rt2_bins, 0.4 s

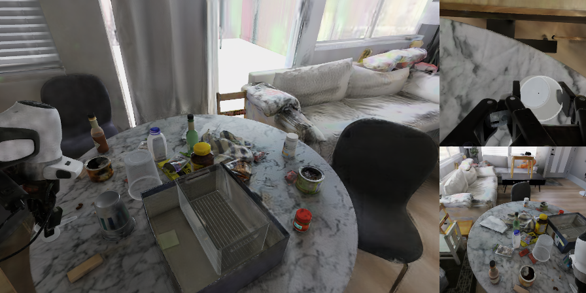R 264 90 38, -34 -2 -94, -4 100 0, 46. Camera 222 -515 583, 68 46 -57, 57 -82 1

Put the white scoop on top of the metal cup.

0 151 110 179 127 126 116 239
